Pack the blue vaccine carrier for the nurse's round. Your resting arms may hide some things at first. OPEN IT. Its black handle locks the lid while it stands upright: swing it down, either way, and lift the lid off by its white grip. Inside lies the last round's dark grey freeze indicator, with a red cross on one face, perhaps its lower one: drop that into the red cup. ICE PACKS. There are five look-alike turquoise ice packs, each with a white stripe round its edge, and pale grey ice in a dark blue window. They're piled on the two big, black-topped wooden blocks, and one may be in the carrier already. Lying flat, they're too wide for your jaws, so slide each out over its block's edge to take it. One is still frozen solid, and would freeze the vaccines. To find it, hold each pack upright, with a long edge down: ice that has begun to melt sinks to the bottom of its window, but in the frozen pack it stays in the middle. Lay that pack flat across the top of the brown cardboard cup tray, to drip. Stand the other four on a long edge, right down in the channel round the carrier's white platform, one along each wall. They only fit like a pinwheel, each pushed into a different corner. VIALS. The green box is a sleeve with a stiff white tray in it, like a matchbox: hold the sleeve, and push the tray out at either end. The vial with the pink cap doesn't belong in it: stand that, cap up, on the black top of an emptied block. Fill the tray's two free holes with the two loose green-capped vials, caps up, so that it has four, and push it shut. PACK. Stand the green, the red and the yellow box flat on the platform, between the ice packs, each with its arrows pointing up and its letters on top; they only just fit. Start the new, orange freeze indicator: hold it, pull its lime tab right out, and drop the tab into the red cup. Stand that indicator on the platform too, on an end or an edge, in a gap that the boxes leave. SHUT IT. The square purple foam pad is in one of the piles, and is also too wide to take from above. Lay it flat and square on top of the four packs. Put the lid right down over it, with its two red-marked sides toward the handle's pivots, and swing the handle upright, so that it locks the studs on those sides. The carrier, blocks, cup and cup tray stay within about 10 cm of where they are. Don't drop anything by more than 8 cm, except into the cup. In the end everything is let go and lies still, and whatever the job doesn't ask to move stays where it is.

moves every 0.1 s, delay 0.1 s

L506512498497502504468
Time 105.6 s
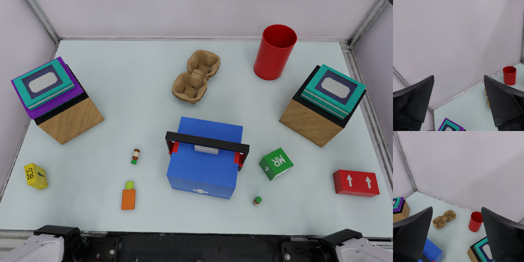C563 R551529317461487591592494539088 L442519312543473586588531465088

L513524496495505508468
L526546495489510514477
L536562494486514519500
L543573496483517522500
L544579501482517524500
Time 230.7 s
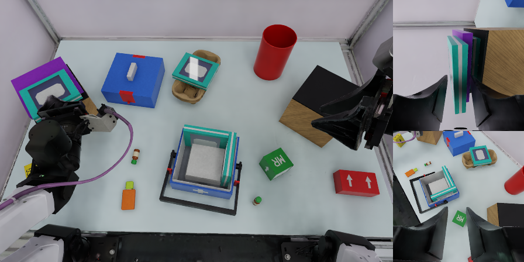C563 R553596303425538554558500581034 L411633336478517596510598485040

hold
hold
hold
hold
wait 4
L499498500501499500460
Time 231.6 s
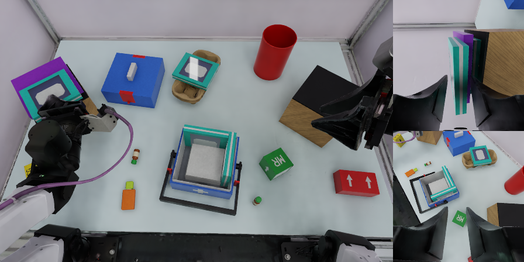C563 R553596303425538554558500581034 L411633336479516596510598486040

L499494501501499500460
L499491501501499500474
L499494499498499498480
L499496498498499498480
L499495497498499498480
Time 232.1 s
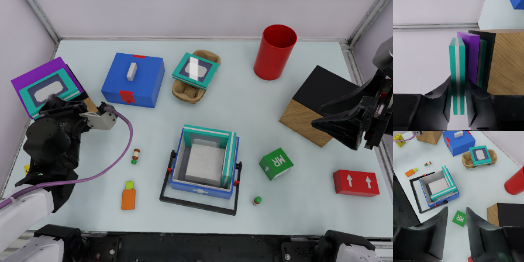C563 R553596303425538554558500581034 L411630337479515597508599487020

L499496497
L499497498
L499497499
L499498499
L499498499
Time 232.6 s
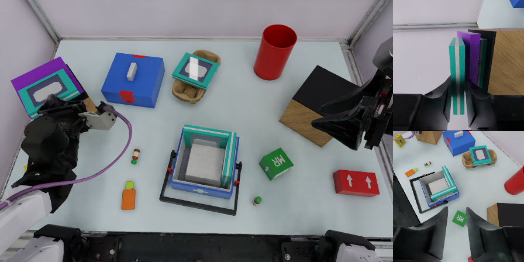C563 R553596303425538554558500581034 L411630336479516596508599485020

L499498499
L499498499
hold
hold
hold
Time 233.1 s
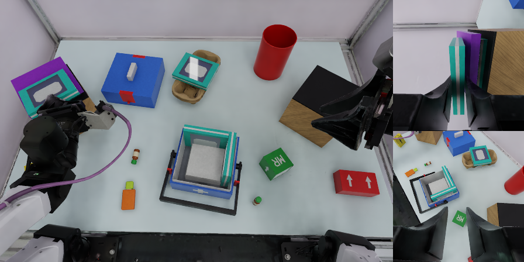C563 R553596303425538554558500581034 L411630336479517596510598485020

hold
L500493496498499500490
L501487491495498500490
L511478480488499498490
L523473472484501497490
L547481463474507495490
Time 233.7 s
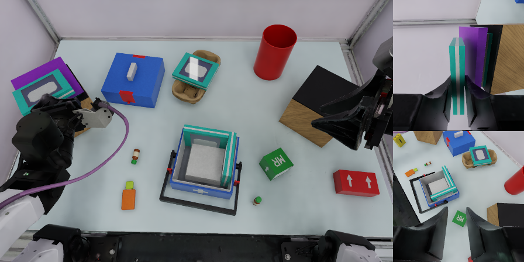C563 R553596303425538554558500581034 L412624333478521595512598481020

L562498456464511493490
L574517452456515493490
L576528448452516493490
L574531446452516495490
L573528445453515495490
